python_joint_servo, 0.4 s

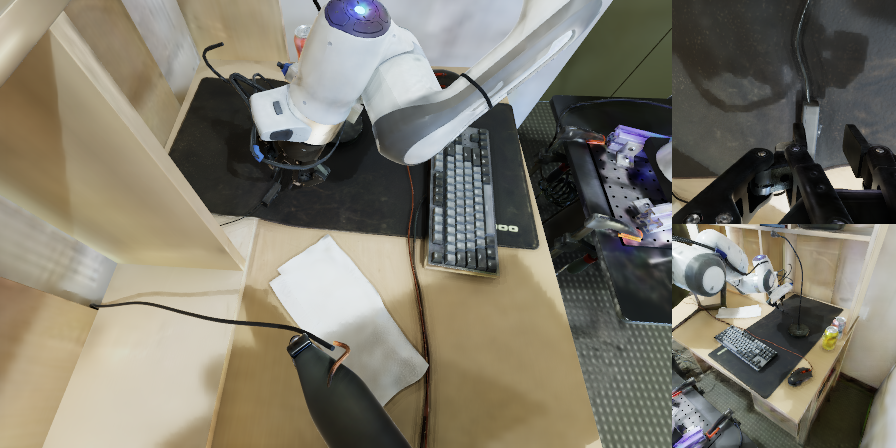R joints 0 59 11 -71 -25 150 -48, 835 108 73, 39 -4 -92, -86 34 -38, 33. Camera 697 473 586, 5 -47 -88, -100 -8 -1
arm.servo_j([0.000, 1.027, 0.194, -1.238, -0.440, 2.613, -0.831])
arm.gripper.move(0.033)

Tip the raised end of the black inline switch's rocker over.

arm.servo_j([0.014, 1.183, 0.195, -1.050, -0.439, 2.589, -0.861])
arm.gripper.move(0.034)
